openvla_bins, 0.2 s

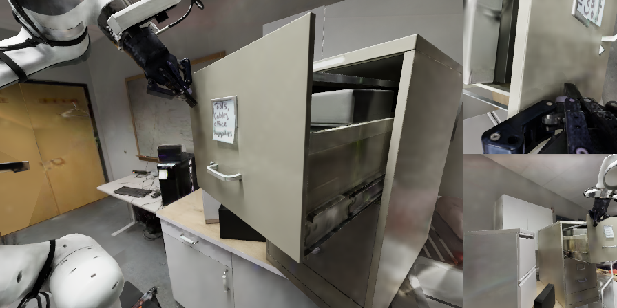R -96 -125 428, 62 72 31, -60 69 -40, 0. Camera 652, -5 -97 -23

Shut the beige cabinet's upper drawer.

159 121 148 132 132 122 1
